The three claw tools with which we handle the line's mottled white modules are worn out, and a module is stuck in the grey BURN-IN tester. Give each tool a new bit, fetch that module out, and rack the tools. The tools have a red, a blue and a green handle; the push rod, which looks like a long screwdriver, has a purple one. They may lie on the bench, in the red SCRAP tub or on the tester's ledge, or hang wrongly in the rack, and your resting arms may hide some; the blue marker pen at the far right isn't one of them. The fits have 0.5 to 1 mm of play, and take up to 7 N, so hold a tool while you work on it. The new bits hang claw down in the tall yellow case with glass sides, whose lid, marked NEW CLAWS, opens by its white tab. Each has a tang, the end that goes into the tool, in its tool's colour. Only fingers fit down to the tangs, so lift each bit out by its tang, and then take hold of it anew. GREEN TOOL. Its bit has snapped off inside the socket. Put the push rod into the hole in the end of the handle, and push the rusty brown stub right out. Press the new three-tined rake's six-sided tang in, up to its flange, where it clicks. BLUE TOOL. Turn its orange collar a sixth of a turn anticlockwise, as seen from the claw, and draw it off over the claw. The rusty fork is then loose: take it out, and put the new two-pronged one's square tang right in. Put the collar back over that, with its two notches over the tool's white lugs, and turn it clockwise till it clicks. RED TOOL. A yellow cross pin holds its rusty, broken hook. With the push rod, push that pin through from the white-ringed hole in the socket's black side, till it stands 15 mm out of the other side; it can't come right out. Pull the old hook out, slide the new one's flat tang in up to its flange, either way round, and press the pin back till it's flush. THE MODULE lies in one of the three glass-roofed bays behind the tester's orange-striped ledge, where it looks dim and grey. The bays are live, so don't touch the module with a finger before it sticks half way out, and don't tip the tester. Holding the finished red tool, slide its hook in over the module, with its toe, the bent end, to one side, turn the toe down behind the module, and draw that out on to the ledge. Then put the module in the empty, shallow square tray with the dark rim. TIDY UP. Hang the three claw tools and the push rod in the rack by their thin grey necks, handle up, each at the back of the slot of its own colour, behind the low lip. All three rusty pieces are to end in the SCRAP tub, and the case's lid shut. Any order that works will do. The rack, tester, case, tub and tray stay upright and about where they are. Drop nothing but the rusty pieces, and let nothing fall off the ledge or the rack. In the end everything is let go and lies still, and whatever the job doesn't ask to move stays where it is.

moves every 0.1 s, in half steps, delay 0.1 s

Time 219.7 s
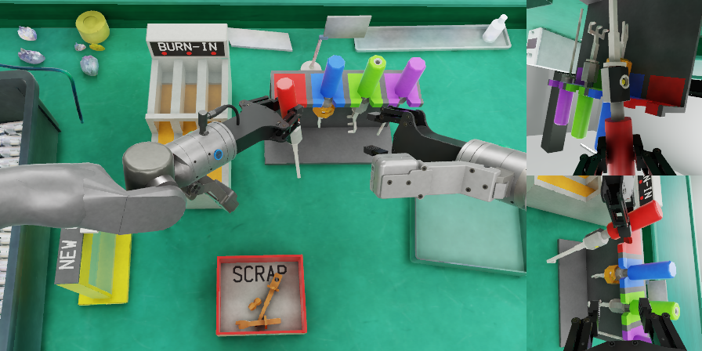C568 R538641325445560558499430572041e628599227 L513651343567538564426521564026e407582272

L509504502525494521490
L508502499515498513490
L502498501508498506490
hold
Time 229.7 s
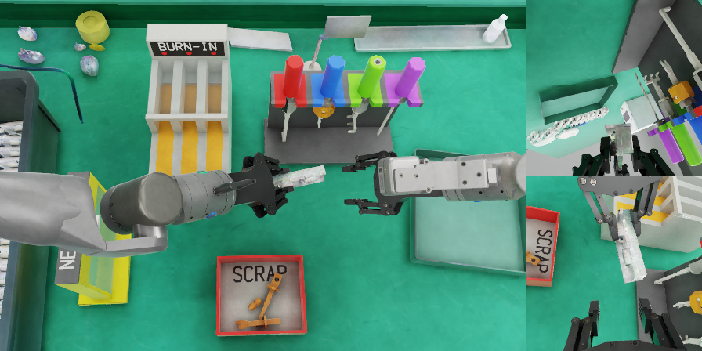C568 R532659312427566519494466594041e624608232 L513663315566566535482468593020e404573270

L532514491503518502490
L519506494503508500490
L510500497
L505498496
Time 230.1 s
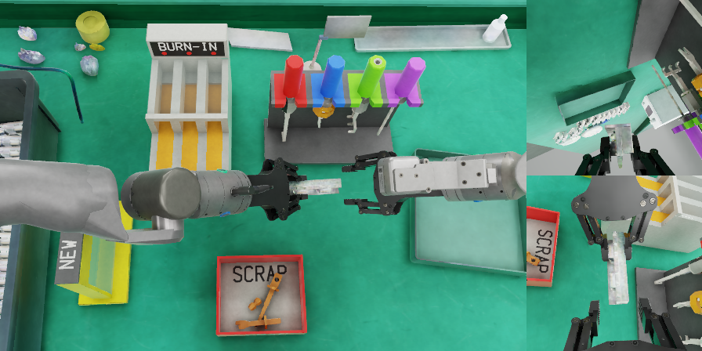C568 R532659312427566519494466594041e624608232 L517666314568567530493465594020e409575273

L504498495
L504498495
L505498496
hold
hold
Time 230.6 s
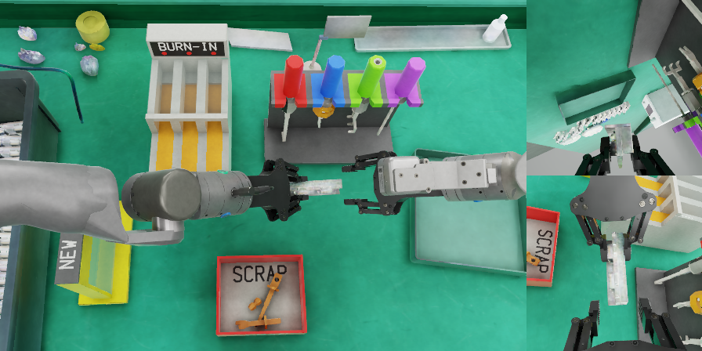C568 R532659312427566519494466594041e623609232 L518665314568567530493465593020e409575273

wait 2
R487508501
R476516502502500501500
R476514502
R482512501
R486512502
